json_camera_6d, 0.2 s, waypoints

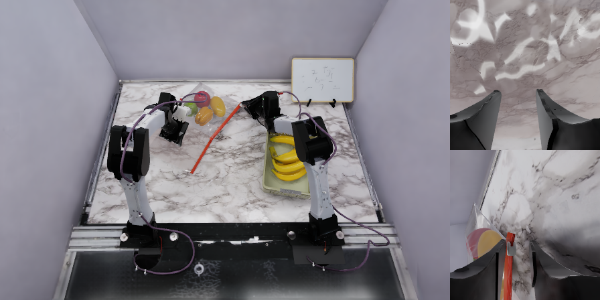R 100 -213 1167, -36 -52 78, 43 65 63, 29. L -217 -42 1085, 17 22 96, 90 37 -24, 41. Camera 951, 1 -49 -87
{"right": {"position": [0.100, -0.213, 1.167], "rotation": [0.829, -0.559, 0.009, 0.429, 0.646, 0.631], "gripper": 0.029}, "left": {"position": [-0.217, -0.042, 1.085], "rotation": [0.405, -0.904, 0.134, 0.899, 0.367, -0.241], "gripper": 0.041}}

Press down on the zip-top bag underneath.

{"right": {"position": [0.095, -0.211, 1.157], "rotation": [0.829, -0.559, 0.006, 0.425, 0.637, 0.644], "gripper": 0.030}, "left": {"position": [-0.216, -0.044, 1.093], "rotation": [0.397, -0.909, 0.129, 0.902, 0.361, -0.238], "gripper": 0.041}}
